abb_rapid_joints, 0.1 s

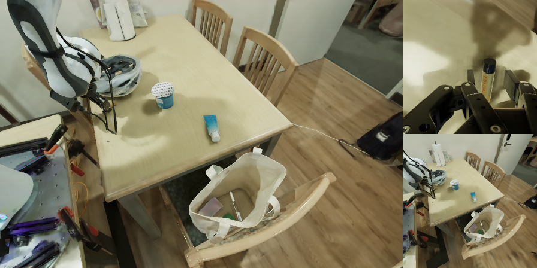R joints 12 36 23 -137 -114 165 117, 301 316 23, 22 11 -97, -45 89 1, 41. Camera 355 -420 605, 31 55 -78, 87 -49 1
MoveAbsJ [12.4,36.3,23.2,-137.3,-113.6,164.9,117.1], vmax, fine, tool0;
g_MoveTo 40.7;

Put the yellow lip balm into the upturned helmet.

MoveAbsJ [13.0,37.2,22.7,-136.8,-113.9,163.9,117.9], vmax, fine, tool0;
g_MoveTo 40.5;
